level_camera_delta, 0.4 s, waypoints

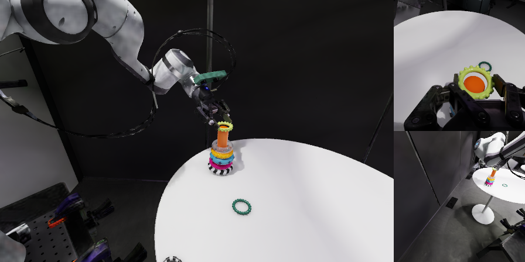R 95 319 636, 53 56 -63, -76 -2 -65, 63. Camera 528, -1 48 88, 100 1 0

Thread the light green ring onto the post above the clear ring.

R500536507502499499460
